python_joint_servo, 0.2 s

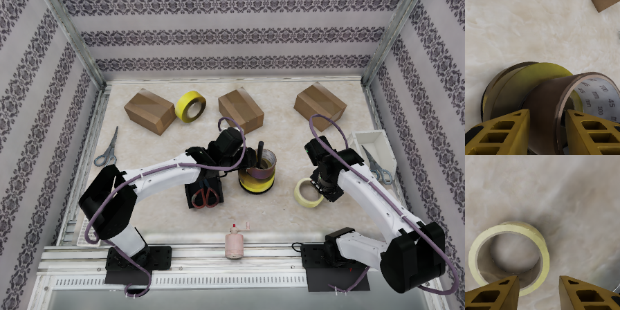R joints 20 65 48 -68 15 71, 184 -285 115, 16 -22 -96, -79 -61 1, 27. L joints -48 94 62 -13 1 -51, 285 -43 138, 44 -54 -71, -14 -83 54, 25. Camera -169 3 961, 49 1 -87, -1 -100 -1
right.servo_j([0.347, 1.134, 0.833, -1.182, 0.266, 1.239])
right.gripper.move(0.027)
left.servo_j([-0.834, 1.640, 1.089, -0.235, 0.018, -0.887])
left.gripper.move(0.025)

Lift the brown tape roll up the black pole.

right.servo_j([0.210, 1.181, 0.921, -1.212, 0.067, 1.101])
right.gripper.move(0.028)
left.servo_j([-0.832, 1.641, 1.082, -0.228, 0.028, -0.888])
left.gripper.move(0.024)
